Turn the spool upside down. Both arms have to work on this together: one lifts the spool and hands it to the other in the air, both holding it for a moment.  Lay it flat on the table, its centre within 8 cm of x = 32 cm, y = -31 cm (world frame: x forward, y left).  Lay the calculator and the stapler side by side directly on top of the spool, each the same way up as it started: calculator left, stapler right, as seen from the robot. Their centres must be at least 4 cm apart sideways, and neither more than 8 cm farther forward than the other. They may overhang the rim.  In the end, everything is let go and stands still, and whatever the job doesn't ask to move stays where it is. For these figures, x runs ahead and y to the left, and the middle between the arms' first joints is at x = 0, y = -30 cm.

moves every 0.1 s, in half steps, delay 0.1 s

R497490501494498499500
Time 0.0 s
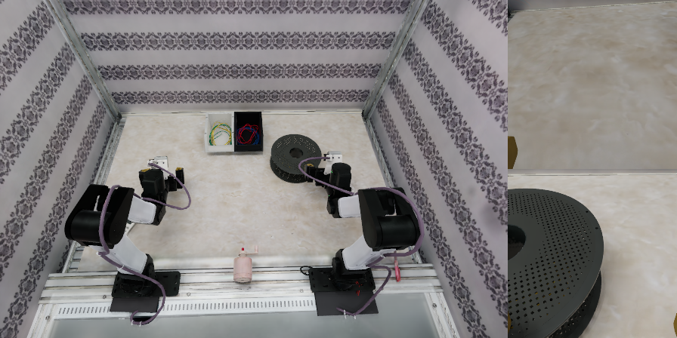C555 R566707401498541591600499503093 L416710395484538591599509513093

R492478503489496499500
R478454511478490495500
R465420524474484493500
R441428530463480492500
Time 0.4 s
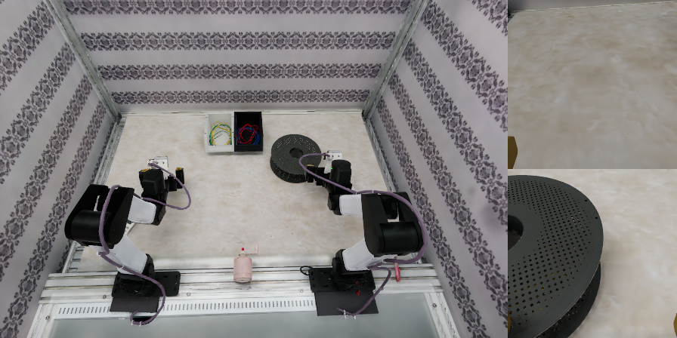C555 R566705401498548588600499503093 L416710395484538591599509513093

R420462519453476491500
R436506498453480491500
R438534494449482489500
R437540499446484487500
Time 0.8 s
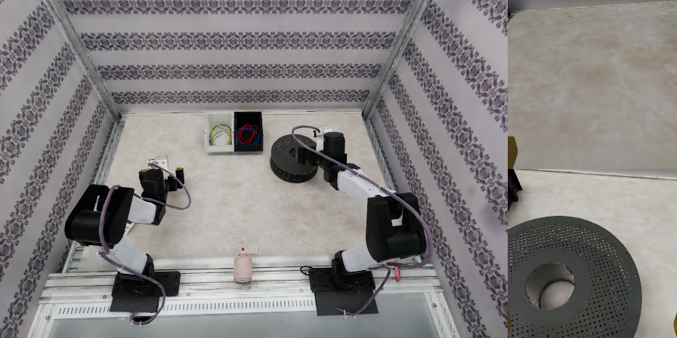C555 R556694408491559580599498513093 L416710395484538591599509513093

R438522506456484488500
R433504512460484490500
R437504508460486490500
R441508509462486491500
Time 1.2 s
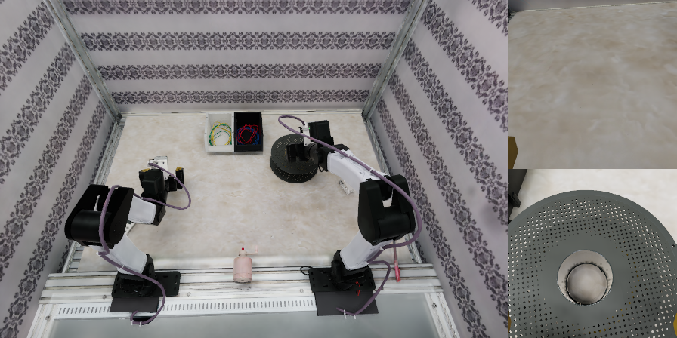C555 R545697411487575565597497522093 L416710395484538591599509513093

R444510502464488490500
R456514493466490491500
R462510496470490493500
R467508494473492495500
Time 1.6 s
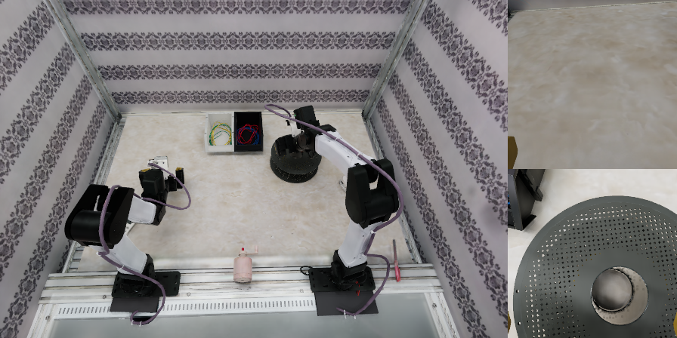C555 R537697415486583553596497529093 L416710395484538591599509513093

R472508492478492495500
R476506490480494496500
R476506490481492497500
R474504493483494498500
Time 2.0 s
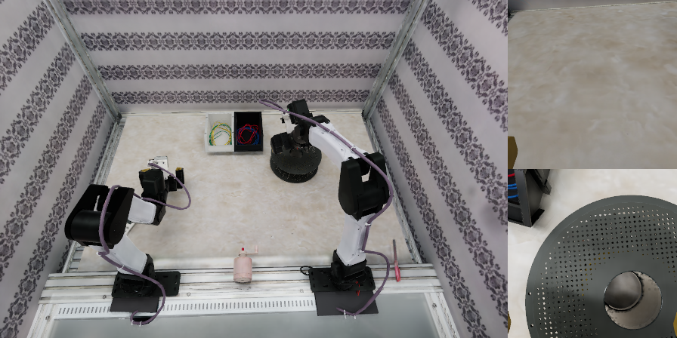C555 R534697416487588546595497531093 L416710395484538591599509513093

R474504493485494499500
R472504494485492499500
R478504491487494500500
R484504492489494499500
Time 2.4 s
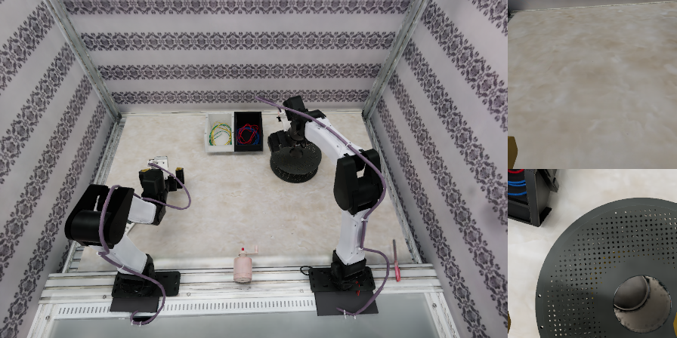C555 R531697416487590542594498533093 L416710395484538591599509513093

R489506490491496500500
R489504490493496501500
R488504493493496501500
R489502494496496500500
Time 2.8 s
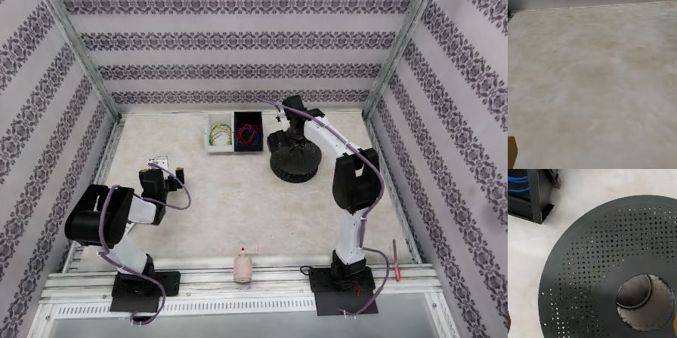C555 R531697416487591540594499533093 L416710395484538591599509513093

R489502494
R494502494
R496502498
hold
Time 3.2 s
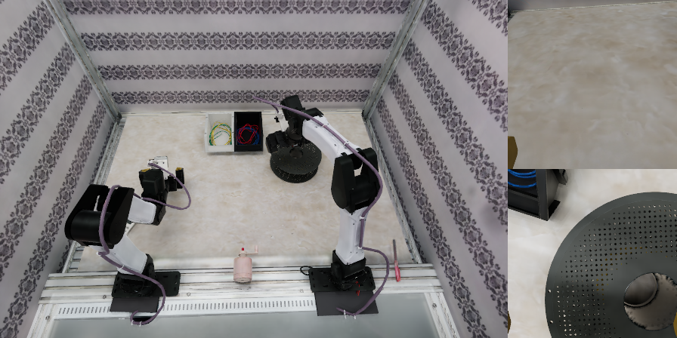C555 R529697415487591538594499535093 L416710395484538591599509513093

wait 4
R499506502
R496512503
R494532503
R489550503
R489566503
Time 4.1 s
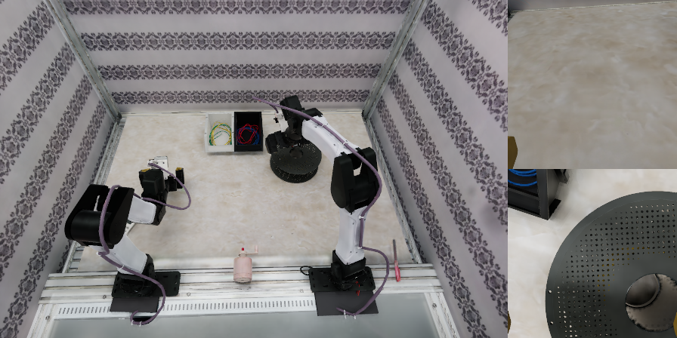C555 R529699415487592538594499535093 L416710395484538591599509513093

R494572503
R496558507
R497546510
R497536510505504503500
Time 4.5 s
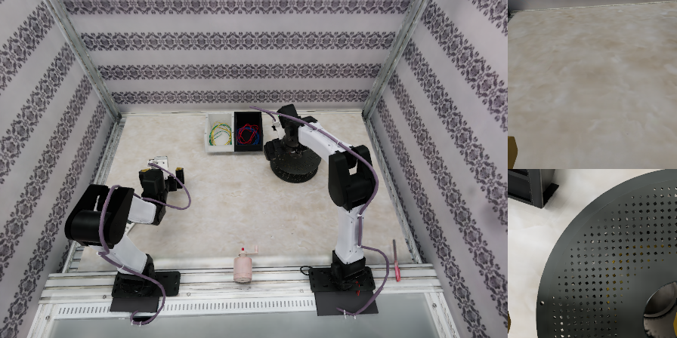C555 R528708414487593536593499536093 L416710395484538591599509513093

R498534508
R500534504
R499534502
R500528500
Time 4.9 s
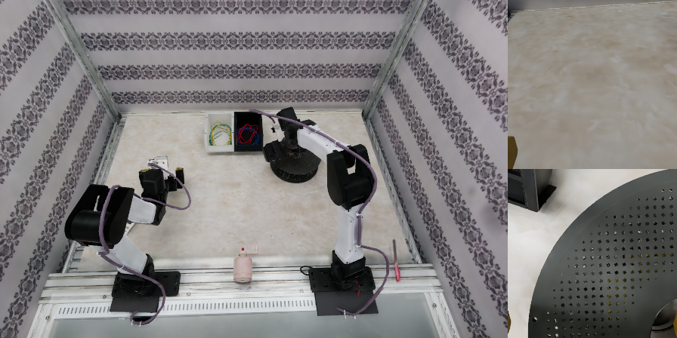C555 R528711415487592537593499536093 L416710395484538591599509513093

R500528500
R500530500
R500530500
R500526500
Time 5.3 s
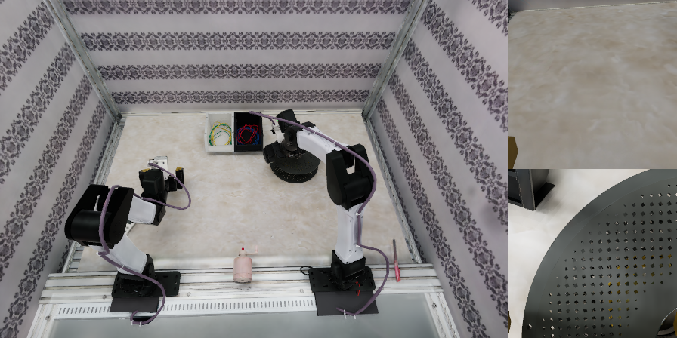C555 R528713415486592537593499536093 L416710395484538591599509513093

R501522498
R501516498
R501516498
R501514498
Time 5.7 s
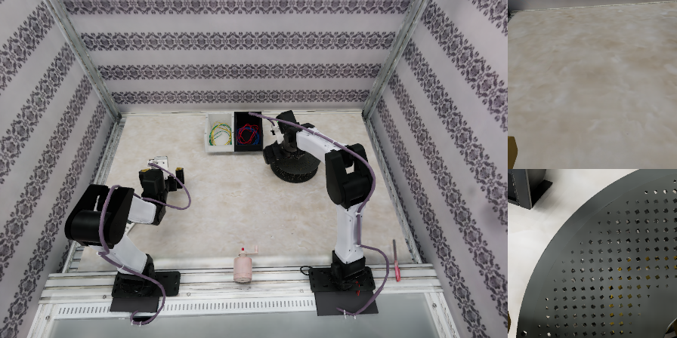C555 R528714416487592537593499536093 L416710395484538591599509513093

R501514498
R501512498
R500506500
hold
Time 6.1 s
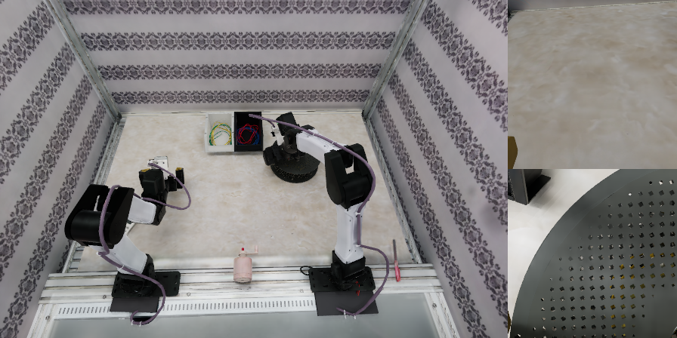C555 R528716415486592537593499536093 L416710395484538591599509513093

hold
hold
hold
hold
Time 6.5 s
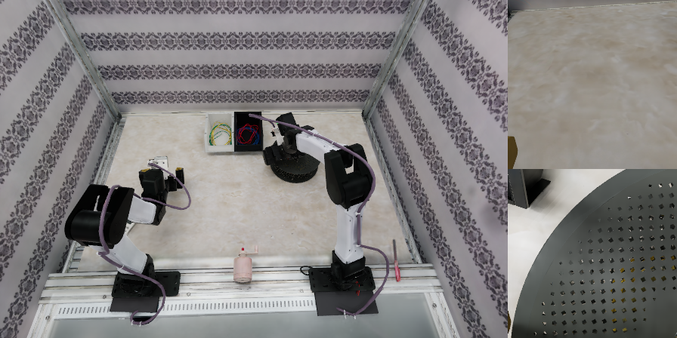C555 R528716415486591538594500535093 L416710395484538591599509513093

R501500498498500499460
R501500498498500499460
R500500500501496498460
R501500498498498499460
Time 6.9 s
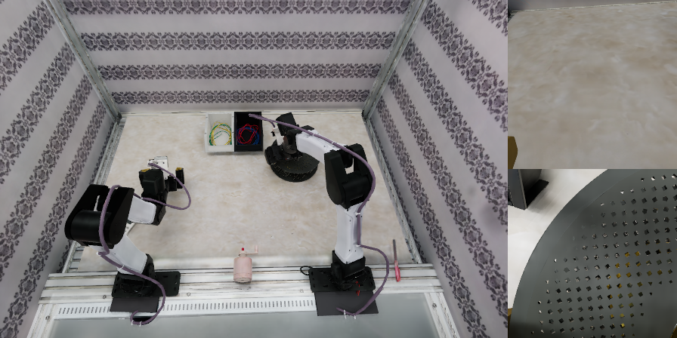C555 R528716416487591538594499534078 L416710395484538591599509513093

R501500498498498499460
R505490496 L503494499501504498500
R509478491 L506486497501508498500
R515452481 L514472491505516496500
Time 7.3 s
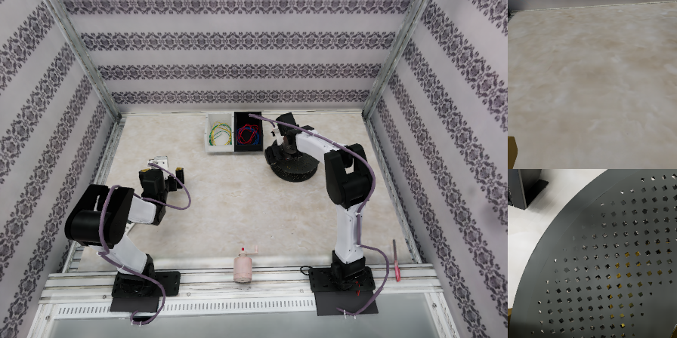C555 R528716416487591538594499534078 L416710395485538591599509513093

R523426469 L518458487507524495500
R524420467 L515462488505524496500
R524394463 L520468488503526495500
R521378461508498502490 L524474485500528496500
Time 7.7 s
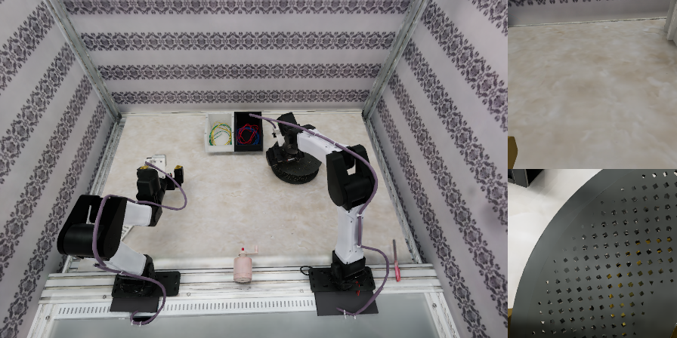C555 R529713411488593533594500534076 L418704394494534594600506504093

R521364457510498503490 L525472484500530496500
R517384468510498503490 L519480485500522496500
R516390465508498502490 L521480486500524496500
R516392461508500502490 L524480485500526496500
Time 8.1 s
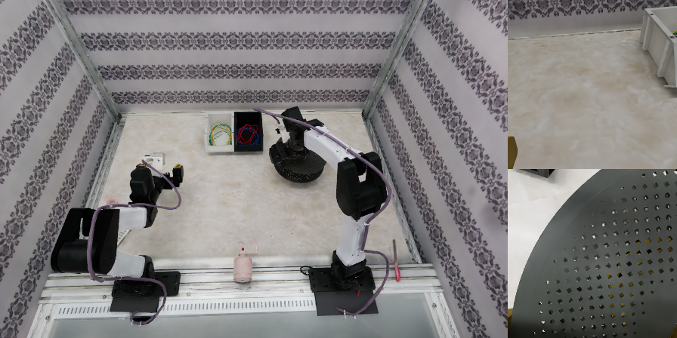C555 R531703406487593534594501534076 L420699393504532595600504495093

R516378457507500504490 L523470483502528496500
R505364457510498515490 L533462477506534494500
R492360460511498526490 L544460473506540492500
R479384466506496540490 L553466467506544492500
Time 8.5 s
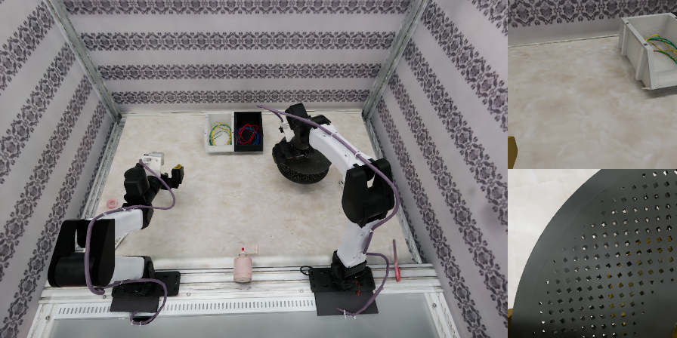C555 R532694400486594532594502535076 L423695391516529594599501483093

R472406472502496548490 L559472461506546492500
R465420477500496556490 L564476457506546492500
R465422481501498559490 L563478454506546492500
R462422482501498562490 L563478454507546490500
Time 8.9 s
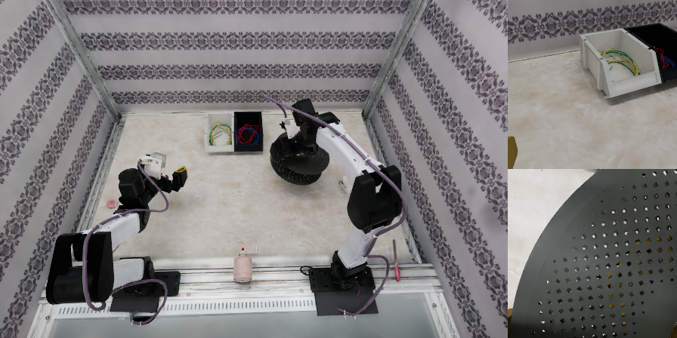C555 R527688395468590528591522536076 L431689387535524591593498464093

R457420484502496564490 L561476453507546490500
R454418489505496568490 L562474451507546490500
R453416491507496569490 L561468453510544489500
R453410491507496569490 L562468451512544490500
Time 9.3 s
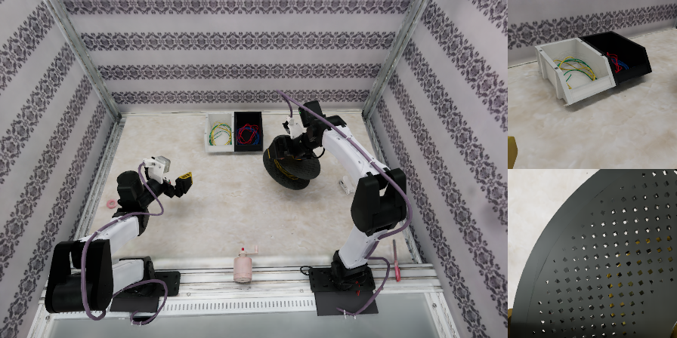C555 R522686392446581522583546532076 L439687381554519582584496446093

R450404492508494570490 L563468449512546490500
R449400494510494571490 L563462449513546489500
R452400493510494571490 L567454450515548488500
R455398492511494574490 L568454448516548486500
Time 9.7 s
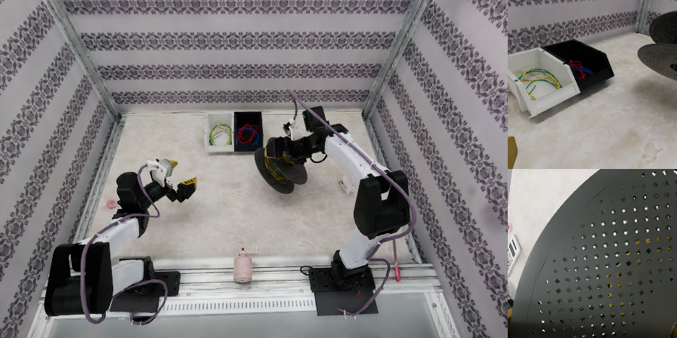C555 R515684390427566518568568527076 L446684376568514572573494432093

R455392492511494574490 L566454447516548486500
R456388493513494575490 L564458448514548487500
R456382493515492574490 L564464448513548489500
R457378491518492573490 L561464449513546489500
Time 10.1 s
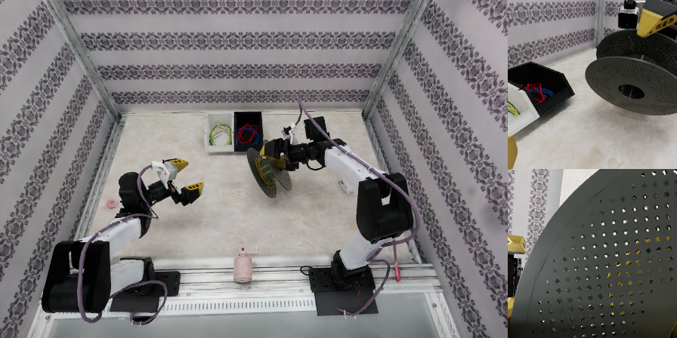C555 R509682388412544517547586518076 L455679370582506556557495418093

R456374488520490574490 L561462449513546489500
R456370486522488575490 L564462457513540489500
R456368481523486573490 L568466466512536490500
R465384484524488558490 L550470479511526492500
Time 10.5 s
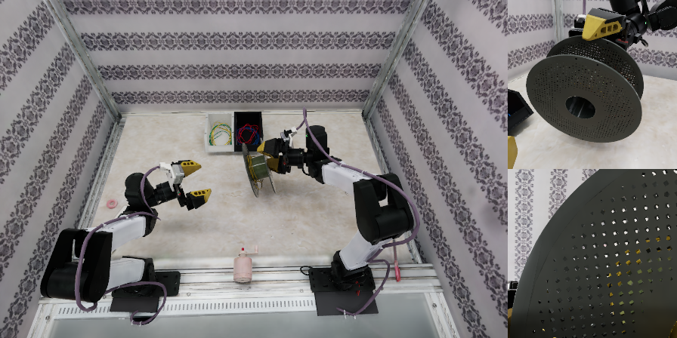C555 R504677388404518520521597514076 L465676364592500539539496408093

R474402482521490550490 L543472496510516494500
R481412481521490542490 L539470507512508495500
R488416485522492536490 L542472511511506497500
R491422486522496532490 L535474519509500496500
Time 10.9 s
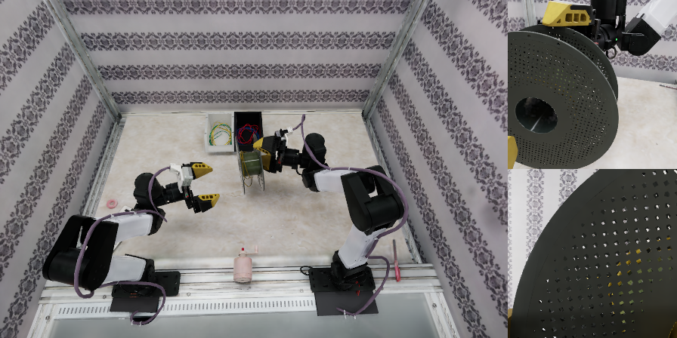C555 R498672387401499517501599513075 L473676361596498528528496404093

R496432486522498527490 L526476523508496497500
R499440486520498522490 L519478524508494497500
R500446491519500519490 L517478523508494497500
R501450494517502518490 L519482524508494497500
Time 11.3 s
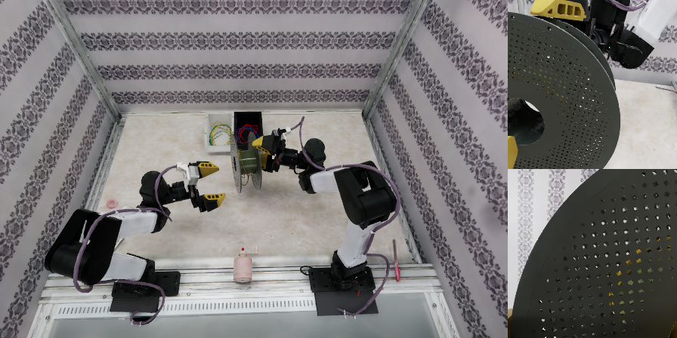C555 R497668385402489514491599514075 L477676361596498527526496404093

R498452495517504518490 L521482525508494497500
R497456496516504517490 L522480523508494497500
R500456500517506516490 L514476521511494497500
R504456505516508513490 L510476519511494497500
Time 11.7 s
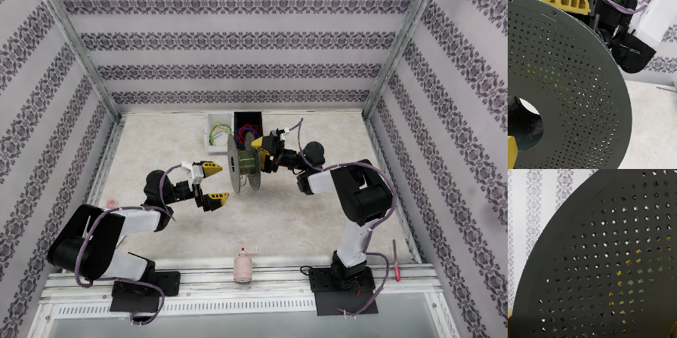C555 R496667384402485512487598514075 L479676362596498527527495404093

R508458506516510513490 L506478519511494497500
R508458506517510511490 L505478516510496498500
R508460506517510511490 L505476516510496498500
R506464506513508509490 L505476516508496497500
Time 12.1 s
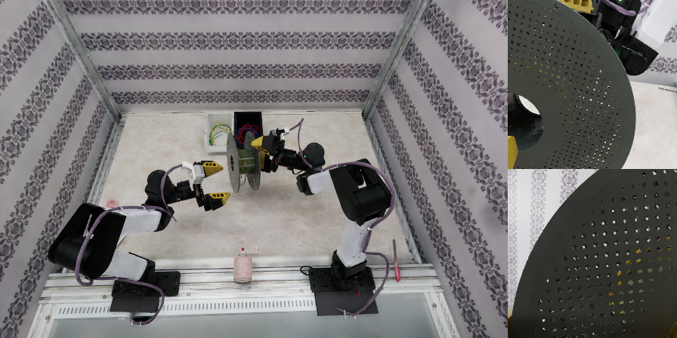C555 R496665384402483512485598515075 L480676363596498528527496404093

R504472505511506508490 L504482514506496497500
R504478502509504505490 L502492505
R502484501505502503490
R500488500
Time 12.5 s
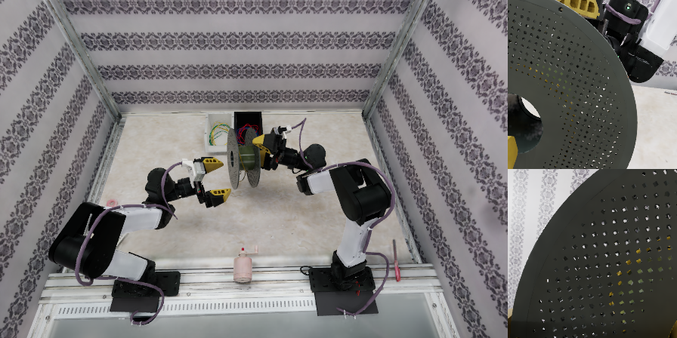C555 R496663385403480514483596520075 L480674364596496529529498404093

R500490500
R500490500
R501492498
R501490498
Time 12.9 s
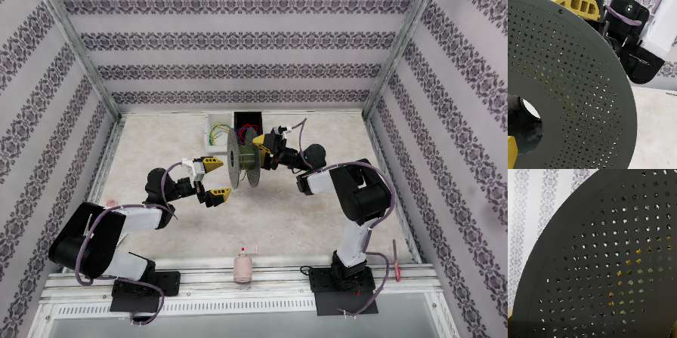C555 R496663385403479515482596520075 L480674365595495529529499404093

R500492500
R500492500
R500492500
R500496500
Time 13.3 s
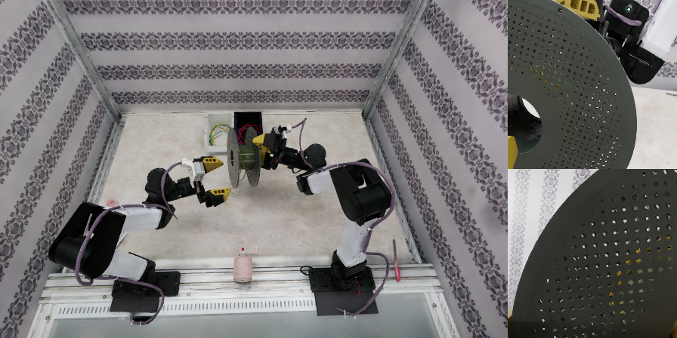C555 R496662385403479515482596520075 L480673365595495529529499404093

hold
hold
hold
hold
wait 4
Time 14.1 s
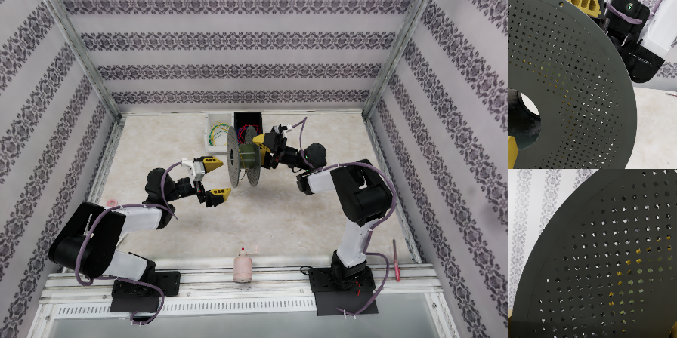C555 R496661385403479515482596521075 L480673365595495529529499404093

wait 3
L503502506499502502500
L510502512
L523502521499506502500
L532498528502510501500
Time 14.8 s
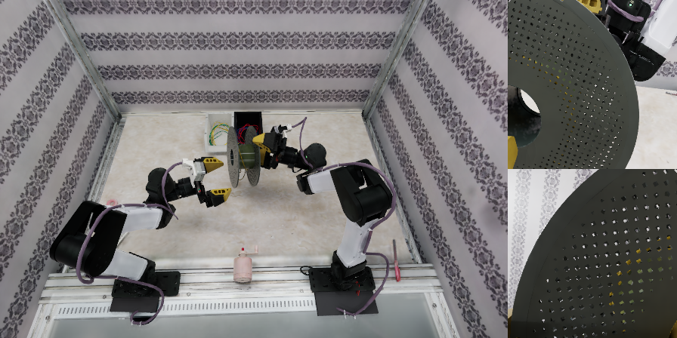C555 R496661385403479515482596521075 L481674365596496529529498404093

L530494525503508499500
L528492515503508499500
L526488507505508498500
L526488507505508498500
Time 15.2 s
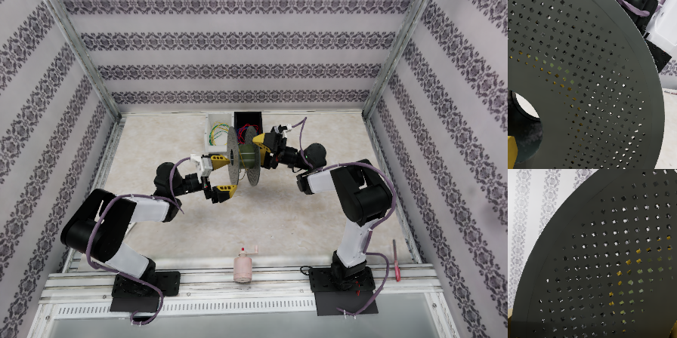C555 R496661385403479515482596521075 L485676368597497526526496403093

L523490508505506498500
L521492507503504499500
L514488507
L513488509505502498500
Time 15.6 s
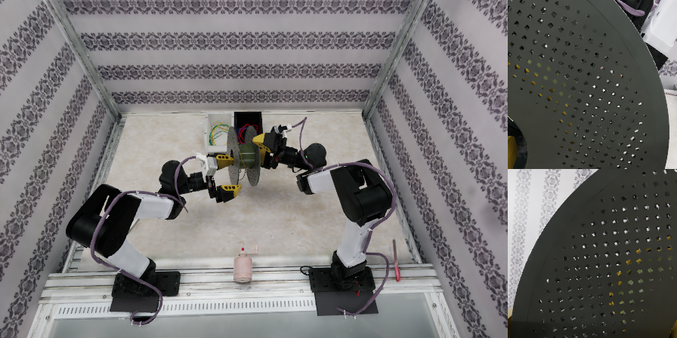C555 R496661385403479515482596521075 L489676369597497522522496403093

L515492510
L516496508
L511492508
L507492508
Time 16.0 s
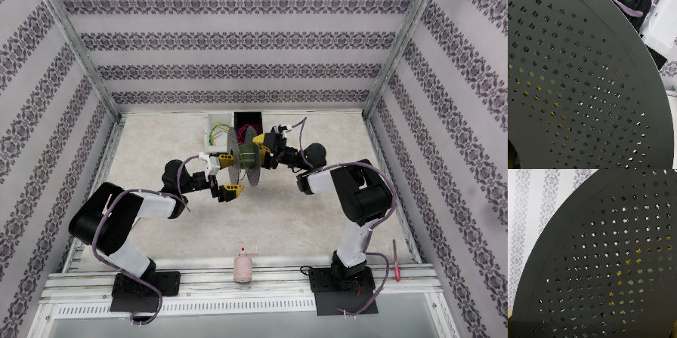C555 R496662385403479514482596521075 L491676369598497521521497402093

L504492509
L504492509
L504492509503500499460
L503492506503500499460
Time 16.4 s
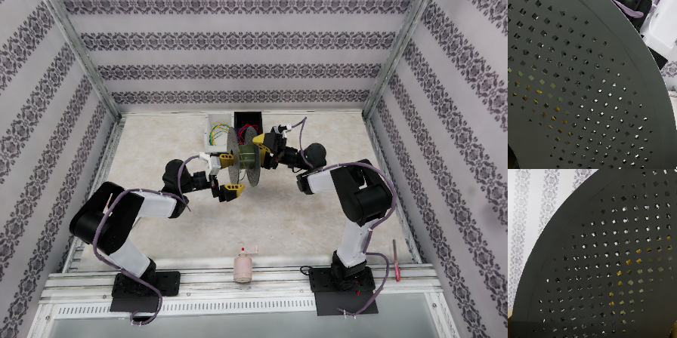C555 R496662385403479514482596520075 L491675369598497522522497402085

L501496503500502500460
L502498501498502499460
L502498501498502499460
hold
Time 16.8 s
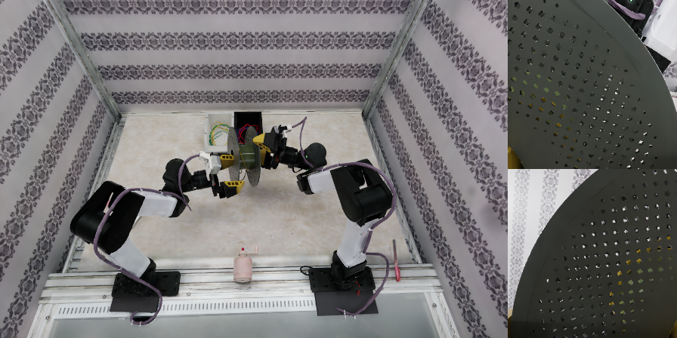C555 R496662385403479514482596520075 L491675370597496522522498402076

hold
R497498496
R497498496
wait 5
R499498497502500501518
R499498497502500501518
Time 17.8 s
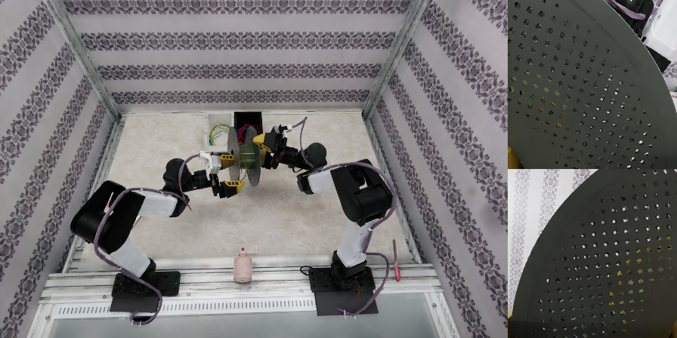C555 R497662385403479515482596520076 L491675370598496522522498402076

R497498496502500501516
R496504498 L499494497
R496504498 L499494497
R496504498 L499494497
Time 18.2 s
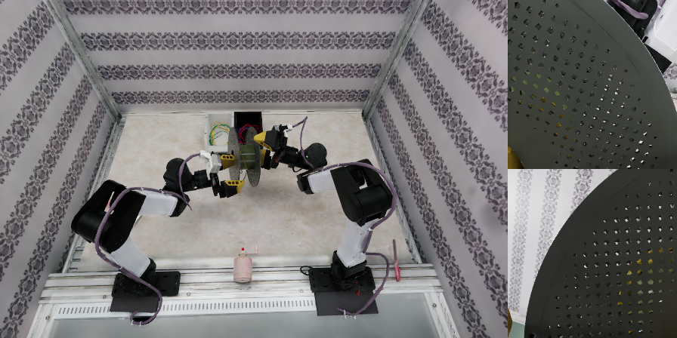C555 R497661385403479515482596521092 L491676370597497522522495403076

R514506503 L499494497
R529508509 L499494497
R556514518500502496500 L499494497
R579520526502504492500 L499496497
R583526532501506489500 L496498498
R587532541503516481500 L499502497502500505490
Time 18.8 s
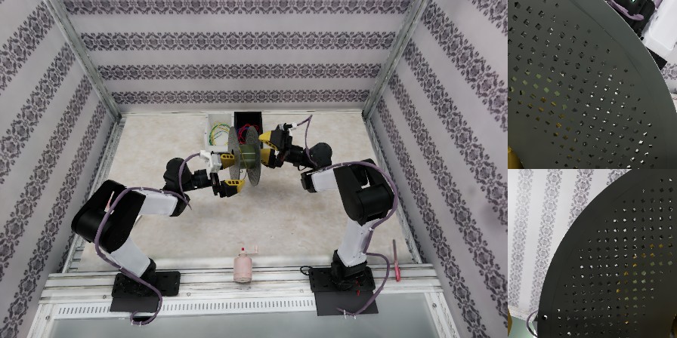C555 R505660388404479517484595525092 L492675370598496522522496402076

R580542538503516472500 L502506496499498511490
R560542527501512473500 L502506496499498511490
R566546526501514469500 L506506497497496519490
R571554528500516462500 L509510500493492526490
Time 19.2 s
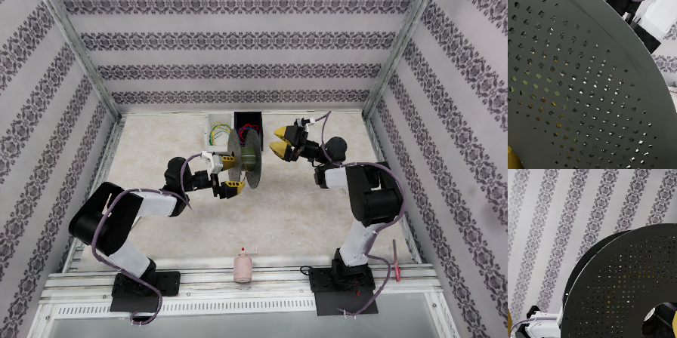C555 R514662393404485525494595532092 L492678370598502522522494403076

R559554525497514467500 L508508502495492522490
R568556522496514464500 L507516508491488529490
R569564519495514461500 L508530511488486536490
R561558512492510469500 L506524510489486533490
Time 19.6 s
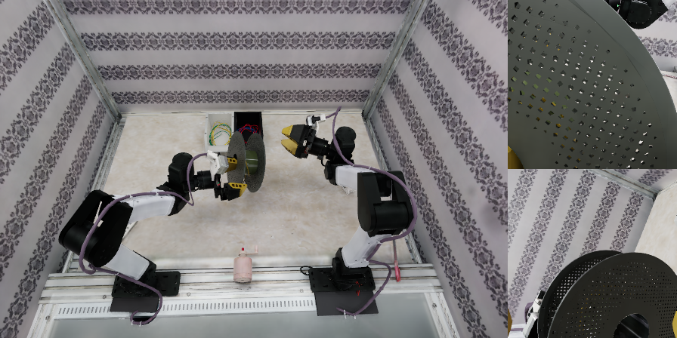C555 R523665398406499535512592537092 L493679369596514522523492403076

R569558507494512465500 L505524507490486536490
R573562502494512460500 L503528506488486539490
R564554500492510469500 L503520506492488532490
R573554495492512464500 L502522505491488534490
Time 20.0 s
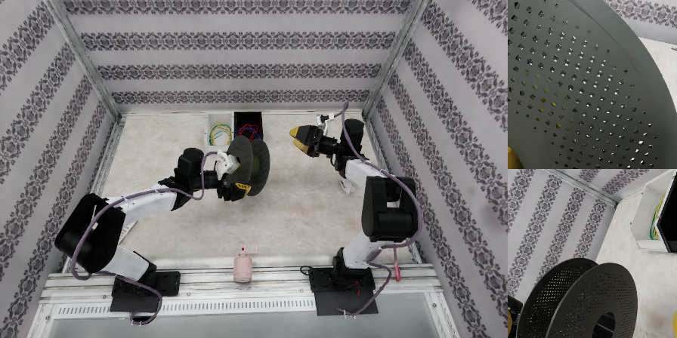C555 R532670403411513543532587539092 L495684369591532525530489405076

R577562486492512460500 L502526505488486539490
R563550483492508469500 L502516505492488532490
R569550480491508466500 L504518505491490534490
R574552476491508461500 L502534505487488541490
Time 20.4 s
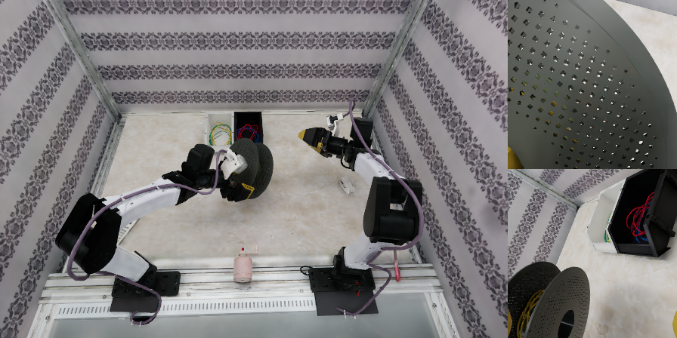C555 R542676405418529550550578537092 L497686369584547526535489407076

R561540478491506470500 L500534504489490535490
R569544473490506468500 L500540504487488538490
R571550465488504462500 L498548504482486543490
R558540467490502472500 L499538506486488535490
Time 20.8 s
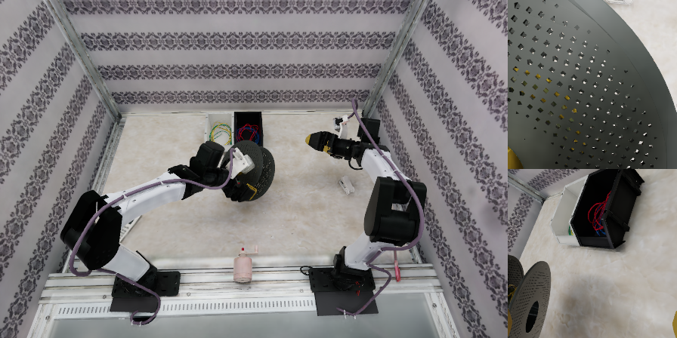C555 R552681405428543554566567535092 L498689369575561526540490409076

R565542462487502468500 L500538504485488537490
R570546458487502464500 L495542502482486543490
R557536460487502473500 L496536503486488535490
R563538454486500470500 L496540500482486538490
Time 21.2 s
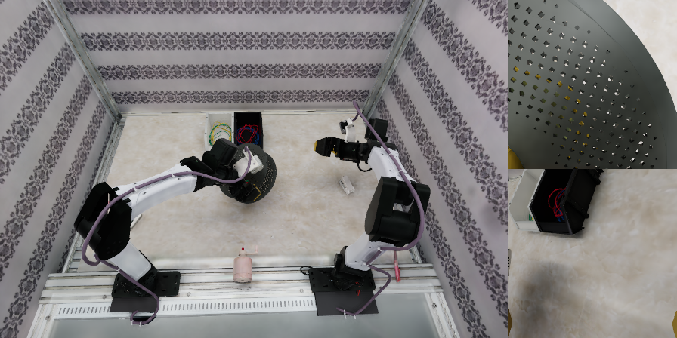C555 R564687403441558556580550532092 L501693369561575524544492411076

R566540447485498465500 L490546497479482543490
R553530451486498475500 L491540500483484536490
R557530444484498471500 L488542496483484541490
R560532437484496467500 L483546493480482546490
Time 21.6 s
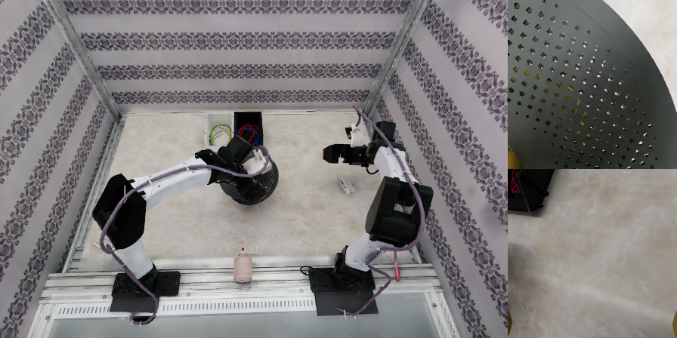C555 R571691400451568555587537531092 L502696369551584521548493413076

R550526443484496474500 L486540497481484540490
R554526436483494473500 L485544494482484543490
R556532428480492469500 L477548488479482548490
R546526434481492476500 L476544490482484543490
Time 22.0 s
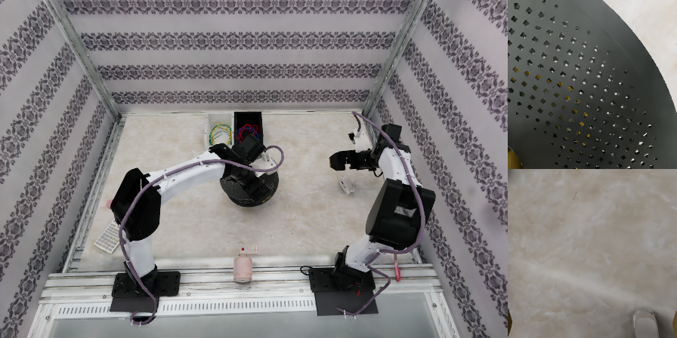C555 R580695395464578552592521532092 L504699370537591517552495415076

R548526426479490475500 L475552487483486541490
R542530420476488476500 L465558484484486539490
R539530421477490479500 L468556488485486537490
R527538431479492484500 L470560489489488530490
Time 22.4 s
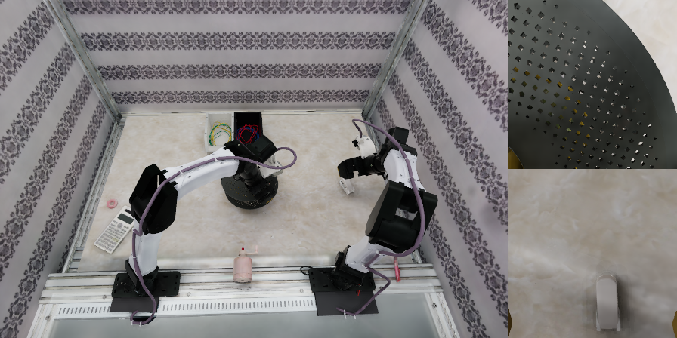C555 R589697389477585547593505536092 L505703369525596513556496417076

R515548438480492492500 L470558489491490525490
R505556444479494498500 L470556489493492521490
R504554450479496500500 L469558490494492520490
R502542458485500503500 L470558489494494520490
